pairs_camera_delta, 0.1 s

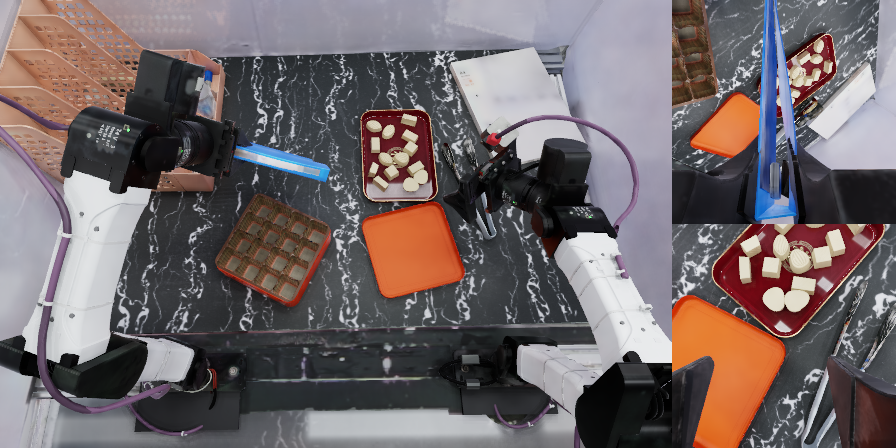R 243 -78 801, -59 -40 70, 74 -61 28, 86. L -148 -115 654, 10 -20 98, 29 -93 -22, 17. Camera 894, -1 -34 -94

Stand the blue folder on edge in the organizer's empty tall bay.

R: position x=+50 y=-1 z=+63 rotation rx=-6.8 ry=+12.2 rz=+15.2 grip=+1 | L: position x=-46 y=-2 z=+3 rotation rx=+4.9 ry=-18.5 rz=+6.9 grip=-17
